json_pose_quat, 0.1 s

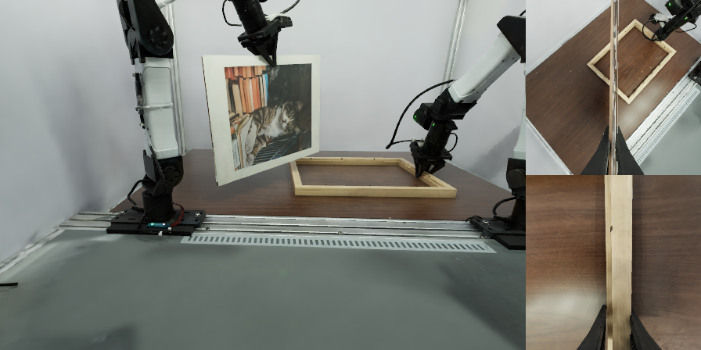R 347 -343 18, 33 0 -94, 2 -100 1, 26. L 230 155 357, 37 -40 -84, -72 -70 1, 8. Camera -560 130 303, 95 6 -31, 6 -100 0
{"right": {"position": [0.347, -0.343, 0.018], "rotation": [0.003, 0.986, 0.012, 0.168], "gripper": 0.026}, "left": {"position": [0.230, 0.155, 0.357], "rotation": [0.115, 0.884, -0.371, 0.260], "gripper": 0.008}}

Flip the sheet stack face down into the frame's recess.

{"right": {"position": [0.347, -0.342, 0.018], "gripper": 0.012}, "left": {"position": [0.233, 0.162, 0.349], "rotation": [0.092, 0.894, -0.361, 0.250], "gripper": 0.000}}
